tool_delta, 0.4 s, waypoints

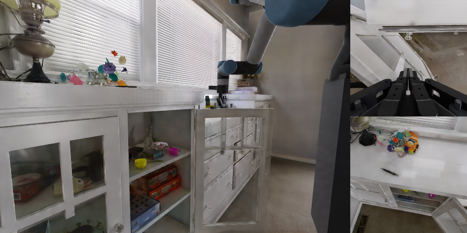R 306 79 1099, 0 100 -1, 63 1 77, 1. Camera 352, 0 11 99, 100 0 0

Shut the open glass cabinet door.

R485474495499500500499
